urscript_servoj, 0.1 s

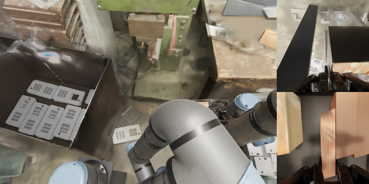R joints -65 -125 -144 0 92 -74, 375 -262 -134, 0 5 -100, 99 14 0, 29. L joints -144 -146 -144 57 73 -160, 95 -191 -98, 11 -64 -76, 99 17 0, 6. Camera 60 57 762, 45 14 -88, 18 -98 -7
servoj([-1.1379, -2.1875, -2.5068, -0.0064, 1.6124, -1.2841]) # right
rq_move(172) # right
servoj([-2.5163, -2.5423, -2.5114, 0.9940, 1.2781, -2.7921]) # left
rq_move(239) # left

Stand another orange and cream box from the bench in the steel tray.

servoj([-1.1442, -2.1869, -2.5032, -0.0035, 1.6123, -1.3055]) # right
rq_move(124) # right
rq_move(255) # left
